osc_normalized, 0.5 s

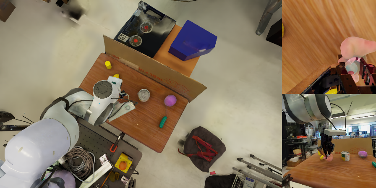R 509 12 60, 2 0 -100, -88 47 -2, 25. Camera 461 -167 1056, 15 8 -98, 54 -84 1

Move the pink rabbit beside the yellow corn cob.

[0.286, 0.000, -0.088, -0.004, 0.012, -0.026, 1.00]
